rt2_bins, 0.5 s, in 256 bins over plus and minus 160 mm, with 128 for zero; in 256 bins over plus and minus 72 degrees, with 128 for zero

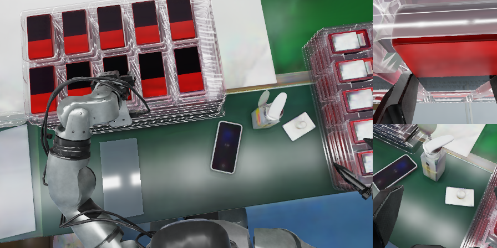R 152 -355 269, 72 39 -57, 46 -89 -2, 82. L 413 134 242, 61 0 -80, 1 100 0, 59. Camera 168 6 864, 17 -3 -99, -15 -99 0

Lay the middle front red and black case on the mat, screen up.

0 128 128 128 128 128 128 0 103 122 167 123 128 121 198
